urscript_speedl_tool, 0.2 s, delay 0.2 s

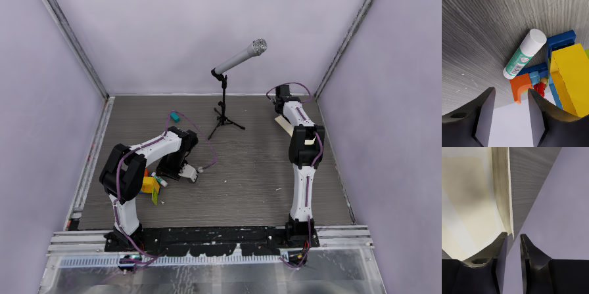R 407 885 682, 61 71 36, 60 -70 39, 16. L -229 894 409, -33 94 -13, -28 -23 -93, 40. Camera 951, 2 86 51, 100 -2 0

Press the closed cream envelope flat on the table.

speedl(in_tool([-0.011, 0.013, 0.005, 0.17, -0.02, -0.06]), a=5) # right
rq_move(210) # right
speedl(in_tool([0.000, 0.000, 0.000, 0.00, 0.00, 0.00]), a=5) # left
rq_move(144) # left
